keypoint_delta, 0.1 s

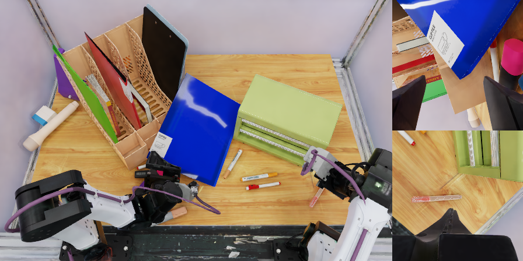R 354 816 335, -27 74 61, 53 -41 74, 0. L -134 894 413, 9 35 93, -13 93 -34, 72. Camera 972, -1 86 51, 100 1 0

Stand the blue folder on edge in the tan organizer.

R500500500500500500500500500 L507504527502497501502505498
